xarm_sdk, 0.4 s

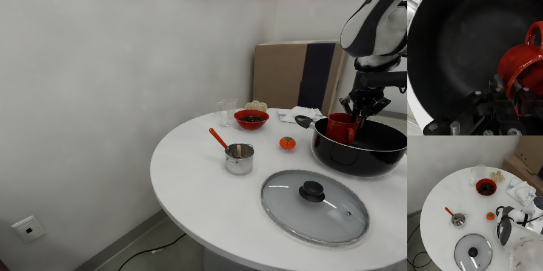R 505 -267 125, -3 0 -100, 58 82 -2, 8. Camera 161 398 412, 83 -32 -46, -39 -92 -6
arm.set_servo_cartesian([505.2, -267.1, 125.1, -178.9, -1.2, 144.9])
arm.set_gripper_position(82)

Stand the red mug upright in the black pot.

arm.set_servo_cartesian([506.3, -265.4, 71.2, -180.1, -0.1, 144.6])
arm.set_gripper_position(0)
